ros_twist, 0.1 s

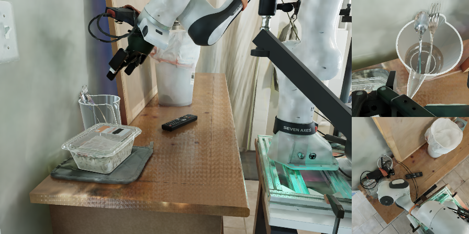R 549 152 208, 63 -14 -76, -22 -98 0, 88. Camera 215 1003 356, 17 -94 -29, -98 -18 0

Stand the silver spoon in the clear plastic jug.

twist: {linear: {x: 0.001, y: 0.004, z: -0.004}, angular: {x: 0.00, y: 0.00, z: 0.00}}
gripper: {position: 0.087}
